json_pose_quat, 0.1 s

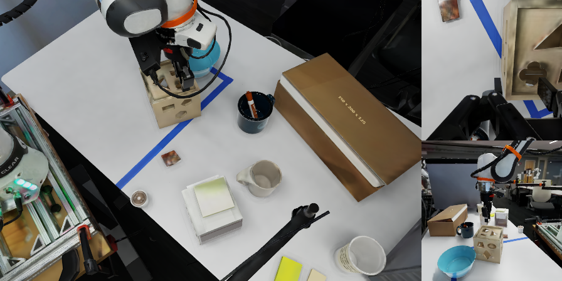R 474 -92 192, 0 0 -100, 27 96 0, 48. Camera 219 -544 842, 28 36 -89, 79 -61 0
{"arm": {"position": [0.474, -0.092, 0.192], "rotation": [0.001, -0.136, -0.991, 0.002], "gripper": 0.048}}

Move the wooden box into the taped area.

{"arm": {"position": [0.478, -0.091, 0.182], "rotation": [0.000, -0.137, -0.991, 0.001]}}
